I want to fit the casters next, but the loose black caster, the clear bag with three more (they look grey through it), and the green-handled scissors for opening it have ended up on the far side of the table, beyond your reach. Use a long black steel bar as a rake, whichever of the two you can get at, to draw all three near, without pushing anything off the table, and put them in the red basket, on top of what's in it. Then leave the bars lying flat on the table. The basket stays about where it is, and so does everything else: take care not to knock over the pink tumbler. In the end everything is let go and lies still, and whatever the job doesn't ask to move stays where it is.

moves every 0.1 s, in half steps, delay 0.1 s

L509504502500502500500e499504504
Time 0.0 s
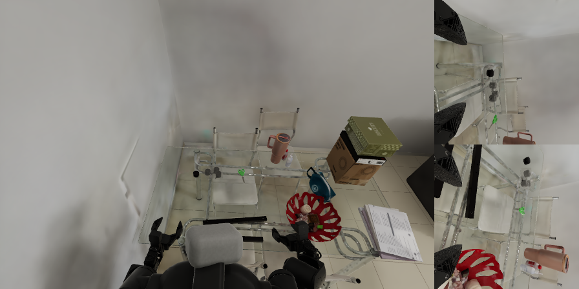C545 R592769376484558580598499521092e571762259 L449767386519523595598502480092e427747239

L531512512500512500500e498516519
L566524523498524500500e498532539
L595536531498534500500e496544560
L624542535498544500500e496552579
L640550533495552505500e494556597
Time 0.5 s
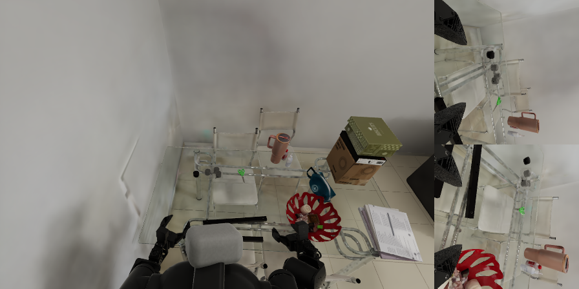C545 R592769376484558580598499521092e571762259 L464773390538525589592502461092e427752248

L652552531494558509500e494554614
L651554525495562513500e495548628
L638560515492564520500e494536636
L615566510489562527500e494524642
L584564509488558531500e492510645
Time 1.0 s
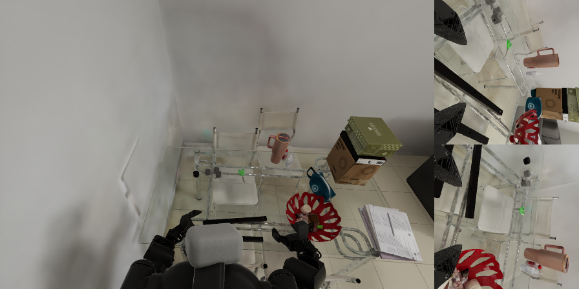C545 R592769376484558580598499521092e571762259 L500789394574538556558506419092e425763277

L551564510487554535500e494496642
L515558515486548540500e492482637
L487548523486538540500e494472626
L464534530486528540500e493466610
L453524530487520535500e493464593
